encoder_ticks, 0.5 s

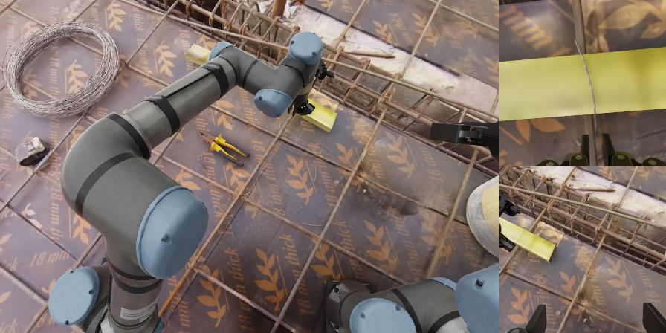R joints -71 -53 -112 -77 80 16, 375 -404 428, 49 0 -87, 1 -100 1, 88. L joints -120 -130 -73 -64 90 2, 585 -142 83, 4 -3 -100, -53 -85 0, 16. Camera 141 -62 877, 29 5 -96, 9 -100 -3
1239,1448,768,1174,2964,2226,88,686,564,1221,1319,3073,2071,16

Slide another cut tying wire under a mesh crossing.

1239,1448,768,1174,2964,2226,88,686,551,1220,1335,3072,2071,15
